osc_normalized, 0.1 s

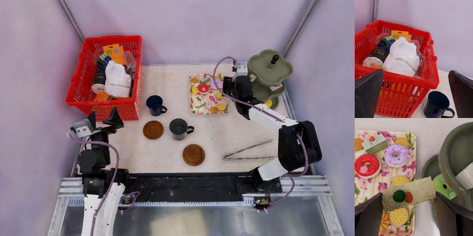R 444 -214 174, 93 2 -38, 2 -100 1, 64. L 206 323 345, 94 15 31, 7 -97 25, 86. Camera -170 27 954, 49 3 -87, 0 -100 -4

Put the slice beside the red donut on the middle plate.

[-0.086, -0.093, 0.042, -0.011, -0.060, -0.146, -0.35, 0.000, 0.000, 0.000, 0.000, 0.000, 0.000, -1.00]
